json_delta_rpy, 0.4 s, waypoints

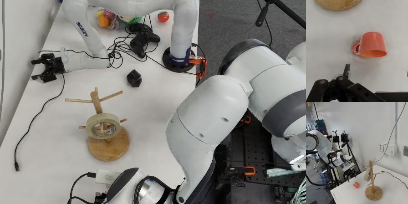R 585 245 78, 13 -41 -90, -99 -1 -14, 87. Camera 441 471 1066, 7 -52 -85, -99 -13 0

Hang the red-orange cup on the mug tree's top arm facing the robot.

{"arm": {"position": {"x": 6.6, "y": -19.1, "z": -34.8}, "rotation": {"roll": -0.4, "pitch": 0.3, "yaw": -0.5}}}
